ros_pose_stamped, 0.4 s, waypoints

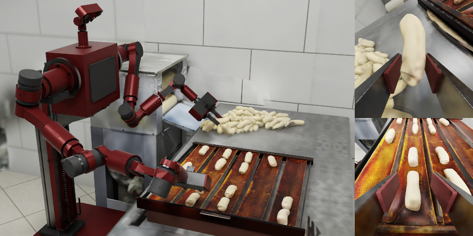R 635 -371 128, 0 76 -65, 100 0 1, 49. L 534 378 100, 78 -1 -62, -26 -92 -31, 34. Camera 1028 -1617 860, -32 88 -34, 94 34 0
right_pose: {position: {x: 0.6349, y: -0.3710, z: 0.1280}, orientation: {x: -0.640, y: -0.642, z: -0.300, w: 0.296}}
right_gripper: {position: 0.0489}
left_pose: {position: {x: 0.5336, y: 0.3779, z: 0.1003}, orientation: {x: -0.881, y: 0.188, z: -0.427, w: 0.084}}
left_gripper: {position: 0.0338}

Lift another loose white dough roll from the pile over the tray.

right_pose: {position: {x: 0.6331, y: -0.3709, z: 0.1237}, orientation: {x: -0.640, y: -0.641, z: -0.297, w: 0.301}}
right_gripper: {position: 0.0484}
left_pose: {position: {x: 0.5902, y: 0.1126, z: 0.1457}, orientation: {x: -0.807, y: 0.397, z: -0.420, w: -0.119}}
left_gripper: {position: 0.0313}
